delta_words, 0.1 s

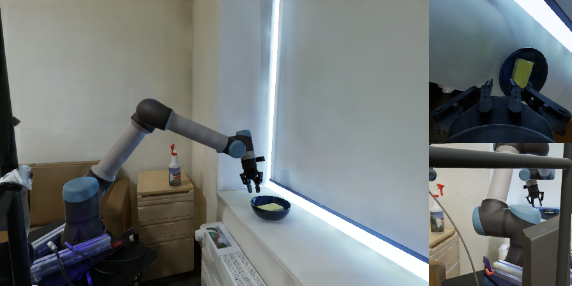R 204 376 1036, 18 96 -21, 65 -28 -71, 40. Camera 530, 0 14 99, 100 -1 0

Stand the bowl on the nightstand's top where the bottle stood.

R left 1 down 4 tipaway 0 open 1
